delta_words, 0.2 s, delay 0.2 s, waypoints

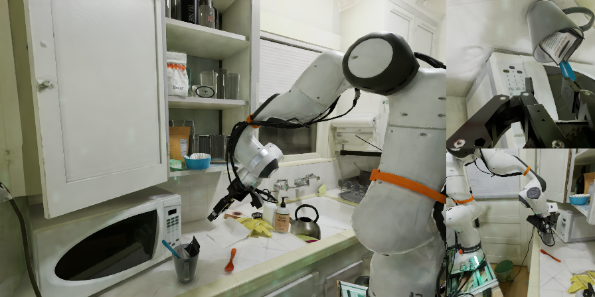R -38 333 777, -67 74 -2, -24 -25 -94, 37. Camera 541, 0 10 100, 100 0 0

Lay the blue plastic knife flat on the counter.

R left 61 down 9 near 28 tipaway 9 ccw 11 tipleft 3 open 1
